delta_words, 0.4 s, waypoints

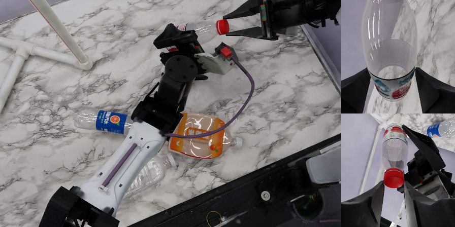R 131 538 325, -79 61 9, 15 33 -93, 31. L 23 608 331, 27 24 93, 52 78 -35, 71. Camera 777, 0 97 24, 100 0 0

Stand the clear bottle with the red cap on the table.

R right 0 tipaway 0 close 31 L right 3 up 11 near 1 ccw 1 tipright 1 open 1
